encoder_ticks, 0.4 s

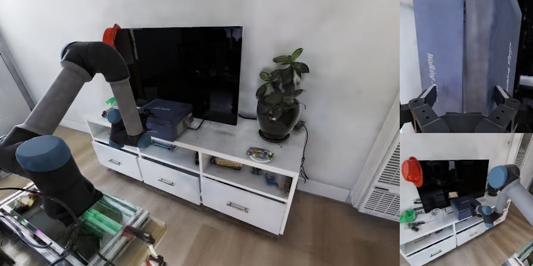R joints -172 -32 119 -233 -95 -87, 624 196 119, 84 2 -55, 55 2 84, 85. Camera -180 -632 698, 73 44 -52, 48 -87 -6
88,1680,3399,-603,962,1063,85

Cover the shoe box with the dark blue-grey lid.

93,1624,3462,-610,957,1064,85
